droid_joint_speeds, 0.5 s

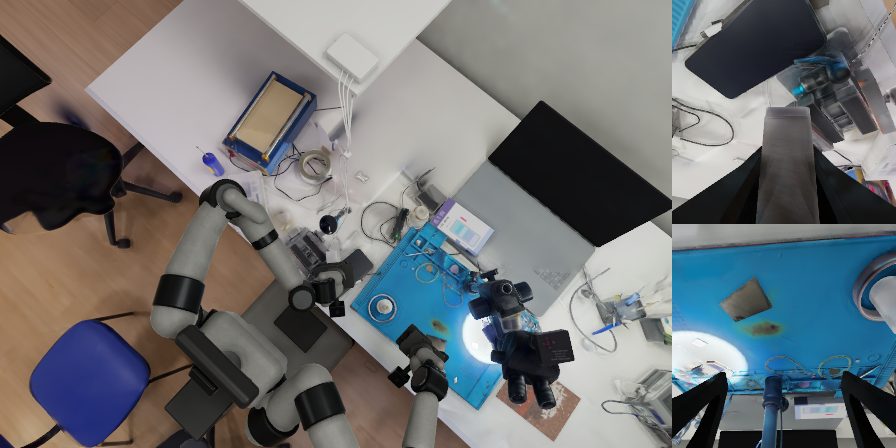R joints -38 110 -50 -137 -72 -37 -23, 319 -318 159, 32 0 -95, 0 100 0, 79. L joints -79 22 -99 -129 -37 64 -86, 303 -2 148, 24 28 -93, -74 67 1, 31. Camera 200 -108 1433, 16 14 -98, 67 -74 0

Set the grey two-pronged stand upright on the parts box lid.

[0.00, 0.00, 0.00, 0.00, 0.00, 0.00, 0.00, 0.12, -0.36, 0.96, -0.46, -0.54, -0.01, -0.50, 0.49, 0.72]
